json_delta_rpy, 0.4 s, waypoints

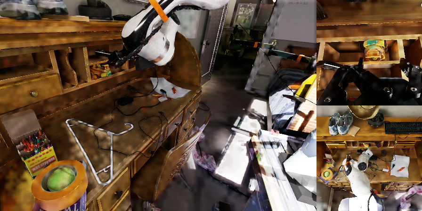R 781 -174 256, 78 -21 -59, 27 96 2, 74. Camera 369 458 445, 25 -84 -48, -94 -32 7

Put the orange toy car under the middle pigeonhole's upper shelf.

{"arm": {"position": {"x": -12.8, "y": -3.0, "z": 0.8}, "rotation": {"roll": 0.1, "pitch": 1.0, "yaw": -0.7}}}
